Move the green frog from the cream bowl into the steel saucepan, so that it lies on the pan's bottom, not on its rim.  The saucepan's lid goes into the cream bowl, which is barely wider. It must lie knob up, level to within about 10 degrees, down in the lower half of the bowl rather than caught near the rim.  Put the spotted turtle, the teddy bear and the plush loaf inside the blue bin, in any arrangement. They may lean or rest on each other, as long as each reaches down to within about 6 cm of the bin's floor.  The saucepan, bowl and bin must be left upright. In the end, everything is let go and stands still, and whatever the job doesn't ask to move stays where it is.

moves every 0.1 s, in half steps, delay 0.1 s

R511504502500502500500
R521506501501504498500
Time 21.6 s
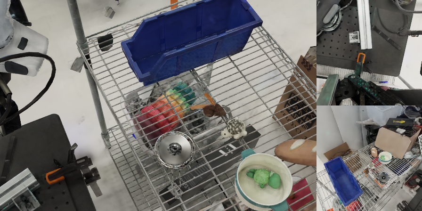C559 R434655336478597495440490579088e371549257

R549516501501510496500
R578524500503514493500
R578524498501514494500
R587528496499516494500
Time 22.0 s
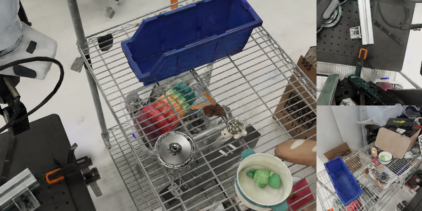C559 R439657336479598497443490582088e373548259

R594528496499516494500
R605528500498518492500
R586520500499514494500
R589522502497516495500
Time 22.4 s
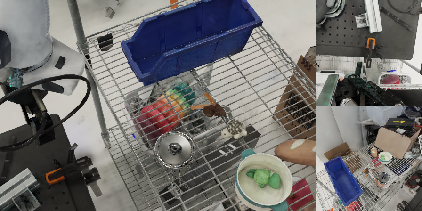C559 R450662335482598500449491586088e379546264

R593524503497516495500
R603526500496518493500
R586522500497516495500
R590524499497516495500
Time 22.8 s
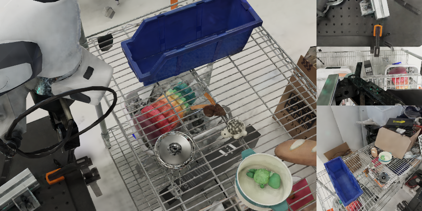C559 R461666335485599501455492589088e386544270

R595526500499518494500
R605528500498520492500
R586522498497516495500
R588526498497516495500
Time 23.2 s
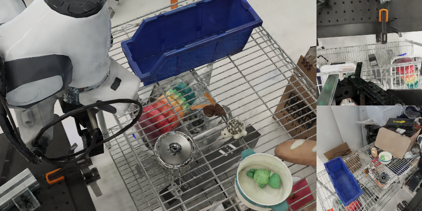C559 R472670335488599503462492592088e395544274

R595528500499518494500
R605530500499520494500
R588524498499516494500
R590526497497516495500
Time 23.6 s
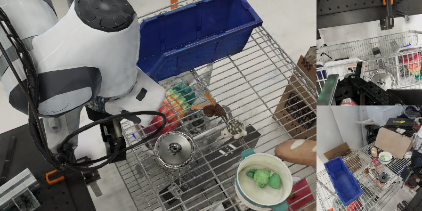C559 R485674334490599505471492595088e405544278

R594528498499516494500
R604532498499518494500
R588526498499516496500
R592530497499516496500
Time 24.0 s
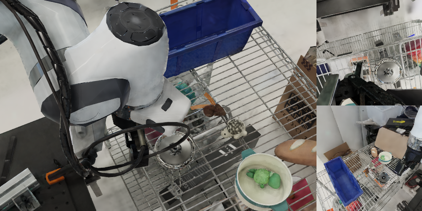C559 R494677334493600506477492597088e412546281

R596530498499518494500
R606532497499520494500
R588526498499516494500
R592530497499516496500
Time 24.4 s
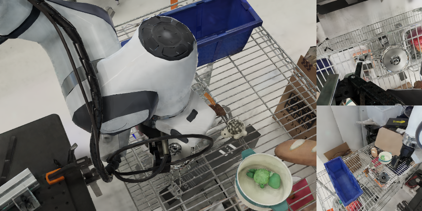C559 R506681333495600508484492598088e421548284

R596532498499516494500
R606534497499520494500
R588528498499516494500
R592530497499516496500
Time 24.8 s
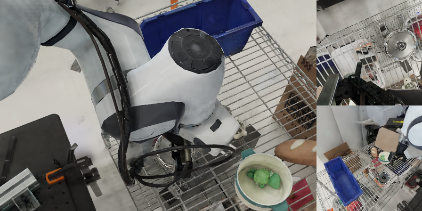C559 R518686333498600509493491599088e431552286

R596532496499518496500
R606532496501520494500
R588528498501516496500
R590530499501516496500
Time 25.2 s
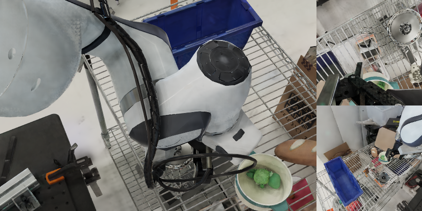C559 R529690332501600510500490600088e439557288

R595532500501518496500
R605534502503520495500
R589528502503516495500
R593532501503518497500
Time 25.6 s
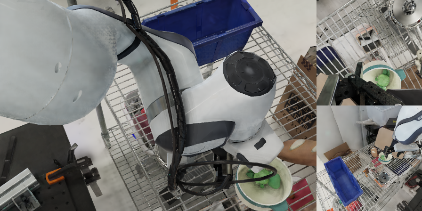C559 R539693331503599510506490599088e445562290

R597534502505520497500
R599532503505520497500
R587528504505518497500
R579528504505516497500
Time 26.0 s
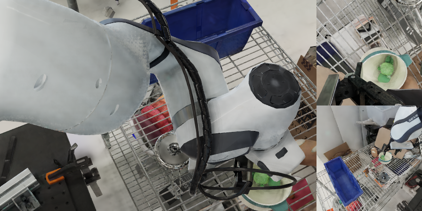C559 R550697330505599511513488598088e452568291

R569524506505514497500
R563520506505514497500
R557516505503512497500
R550512505504512499500
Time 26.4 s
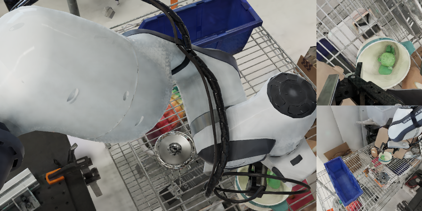C559 R558701330507599512518487597088e457573292

R545510506504510499500
R538510505504508499500
R533510502502508501500
R531512499503510503500
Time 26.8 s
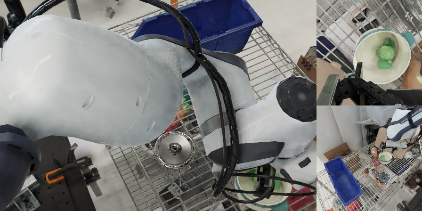C559 R562702330509599513521486597088e459576292

R526514498501510506500
R520510499501508506500
R516506500501506504500
R513502501
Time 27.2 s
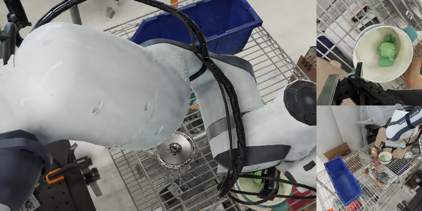C559 R565704330508599513523486596088e461579292

R509500502
R509500502
R506500501
R506500501
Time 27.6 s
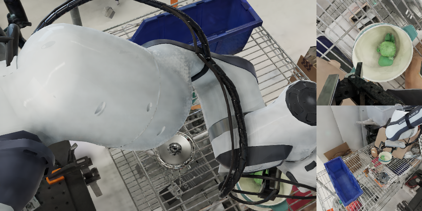C559 R565704330508599513524486596088e462580293

R504502501
hold
hold
hold
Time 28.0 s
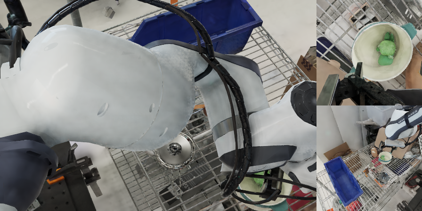C559 R566704330507599513525486596088e462580293

hold
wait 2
R502504501502500500494
R505510505502502500494
R515526511504506499478
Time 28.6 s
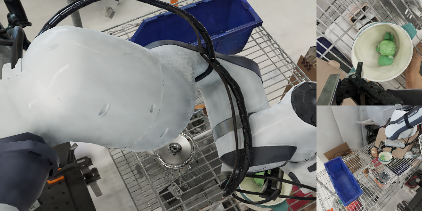C559 R566704330507599513526485596085e462581293

R525542517505508497484
R527566520506508499475
R526580523506508499484
R523568521503506497489
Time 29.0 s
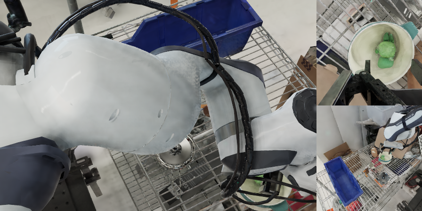C559 R567710331506599515529484594063e464585294

R522562522503504495493
R519552520503502495500
R517546519
R516532515
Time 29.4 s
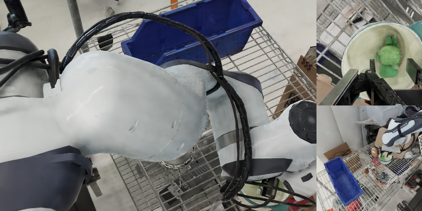C559 R568720333506599515531484594053e468592295

R514528515
R514524515
R512522516
R511520514
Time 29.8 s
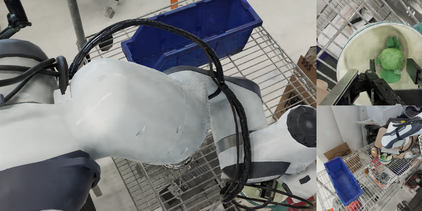C559 R569724333506599515531484594053e469595296

R507518511501502498500
R500516508
R495514505500500502500
R495510503
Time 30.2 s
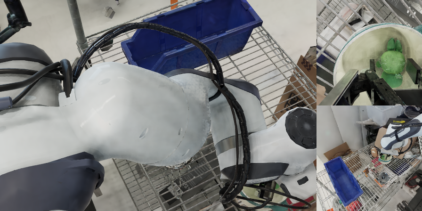C559 R569726334505599515531484594053e470597296

R497506503
R499504502
R499502504
R499500504
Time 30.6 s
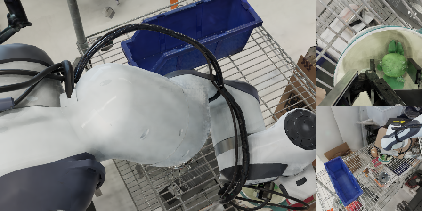C559 R568727334505599514531485594053e470597296

R499500504502500500460
R499500504500500500460
R499500504500500500460
R499500504500500500460
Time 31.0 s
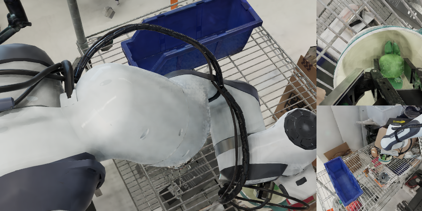C559 R568727334505599515531485594038e470597296

R500500502500500500465
R500500500500500500465
R502500500500500500465
hold
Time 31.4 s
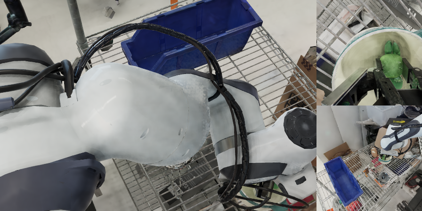C559 R568727335505599515531484594034e470597296

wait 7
R495492497
R493484496499500502490
R486460493499500504490
R482434492497500507490
R477402489497500505490
R473378488
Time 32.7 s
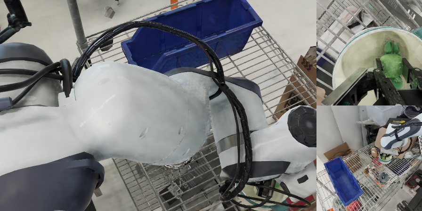C559 R568724335503599515532485594034e469596296

R450370481
R423372471
R388384461
R361392453
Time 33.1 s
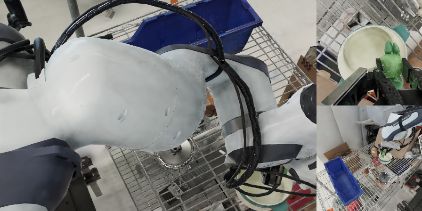C559 R567708335503599516532484593034e465585294

R377422459
R380434461
R385444464
R395452465
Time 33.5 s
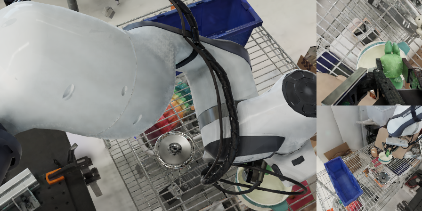C559 R554697331501599515532486594034e455571291

R404476469499500494490
R414498473500500492490
R436536480501500487490
R454564488503500487490
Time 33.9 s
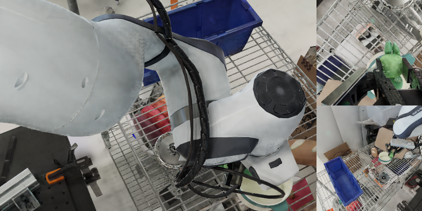C559 R544695328502599514532486594034e449565290

R470568493505500486490
R474578496505500488490
R478586493504498493490
R479588491503498495490
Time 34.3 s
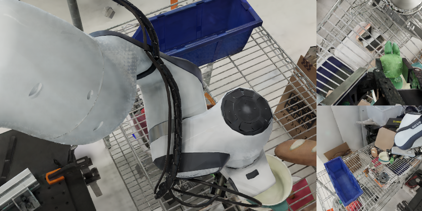C559 R540705328506599515532484593034e450566290

R483586490
R489576490503498495490
R492564492503498495490
R496544493503498495490
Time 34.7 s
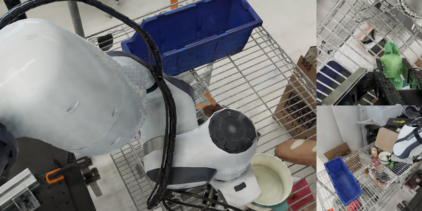C559 R538718327506599515532484593034e455572292

R501534494503498495490
R503526495503498495490
R505522497503498495490
R505520497503498495490
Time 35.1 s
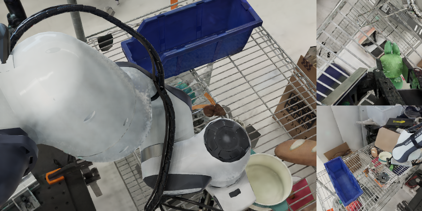C559 R537724327506599514532484593034e458575293

R501516494
R496514491501498498490
R491512488500498500490
R491508488
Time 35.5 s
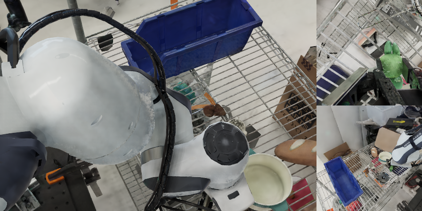C559 R536726327505599514533485593034e459577293

R493504489
R495502489
R496500491502496500526
R496498491502496500526
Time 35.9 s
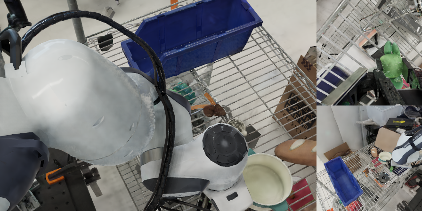C559 R536727327505599514533485593034e460577293

R496498491502498500526
R496498491502498500519
R496498493502498500510
R496498493
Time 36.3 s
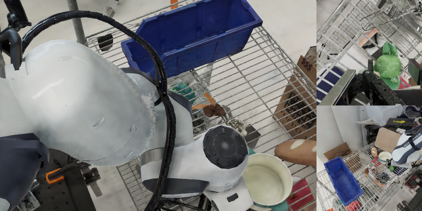C559 R536727326505599515532484593060e460577293

R495498495
R495498495
R493498497
R495498497
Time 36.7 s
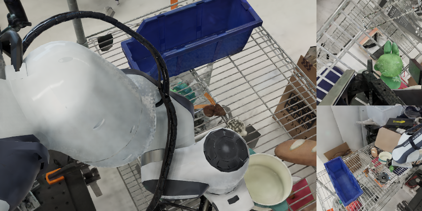C559 R536728326505599516531484594060e460577293

R496496499
R498496499
R500496498
R500494500
R500494500
R500494500
R500496500
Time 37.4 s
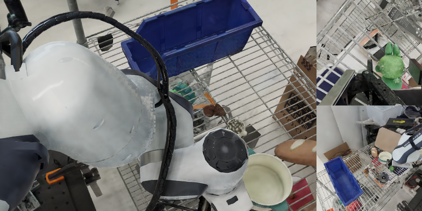C559 R535728326505599515531484594060e460577293

hold
hold
hold
R496492499
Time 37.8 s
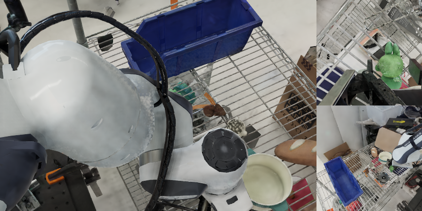C559 R535727326505599515531484594060e459576293

R493484497499500502500
R482462504495500505500
R474444510494498508500
R456428533490498509492
R443420555486498510492
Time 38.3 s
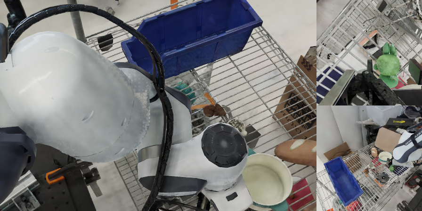C559 R533722327503599515530485594058e455573294

R436428569481498508486
R435442573481498507492
R439458566481498505494
R456474539482500504500
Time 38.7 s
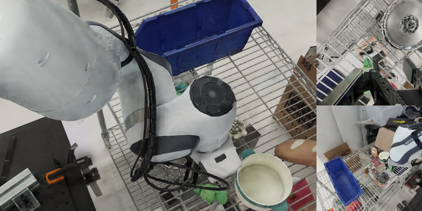C559 R526712339501599510528490595044e448567299

R467482526484500504494
R476484518484502504494
R479484515484502504495
R481484517486502501500
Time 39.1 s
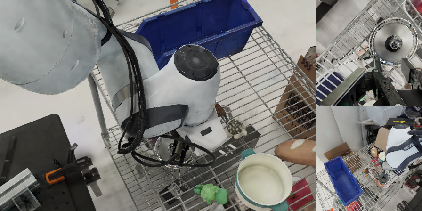C559 R520710346499600506527494596038e443565302

R485486516488500501500
R492488510488500501500
R497490505490502500500
R503490503490502500500
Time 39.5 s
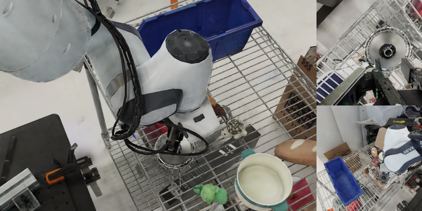C559 R516708350499600504526497596038e441564304

R505488505491502498500
R506488507491502498500
R506488509491502498500
R507492504491502498500
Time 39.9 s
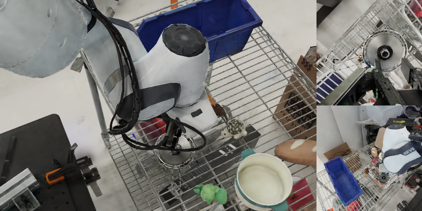C559 R516707352500600503526497596038e440564304

R508494500492502500500
R509496496492502500500
R511498493492502500500
R511498493492502500500
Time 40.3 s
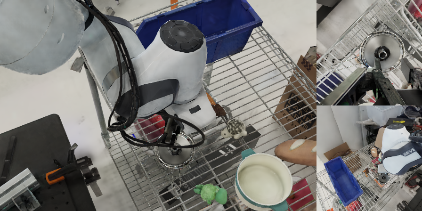C559 R515706353500600503526497596038e439564305

R511498493492502500500
R510498498494502499500
R509498502
R507500503
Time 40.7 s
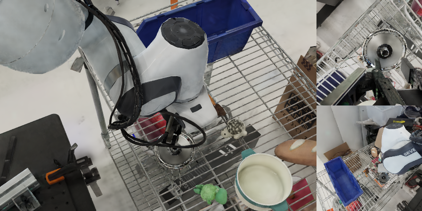C559 R516706352500600501527499596038e439564305

R504504501
R502506501
R502506500
R502506500
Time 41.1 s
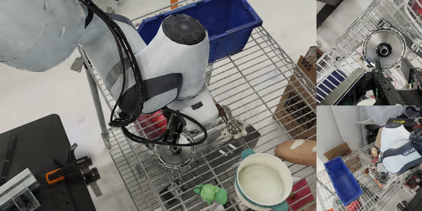C559 R517705352500600500527500596038e439564305

R502506501
R502506501
R502504501
hold
hold
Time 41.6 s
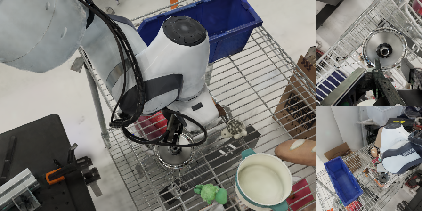C559 R517706352500600500527500596038e440564305

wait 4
R500506502
R503512503
R508530506503500497500
R515546511504500493500
R512560509505500495500
R508562508
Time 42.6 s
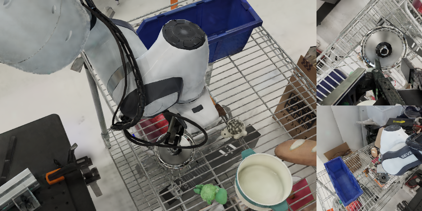C559 R518710352502600500527499596038e441566307

R504558507
R503538512
R503530512
R501522514
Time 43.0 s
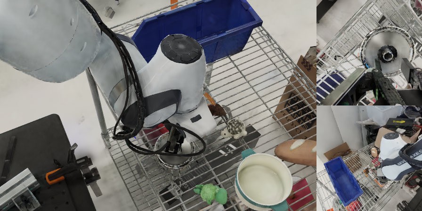C559 R518717351503600499527500596038e444570309

R501520512
R501516512
R496516507505500503500
R491514504
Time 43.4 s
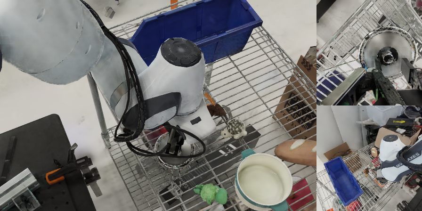C559 R518720352503600499527500596038e445572311

R486514503503500505500
R486512501501502506500
R488508503503502505500
R489504505
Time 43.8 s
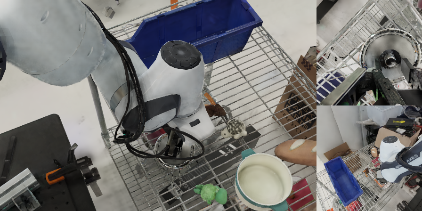C559 R518721351502600498527501596038e446573311

R491502506
R491500506
R491500506
R491500506
R493500506
R495500503
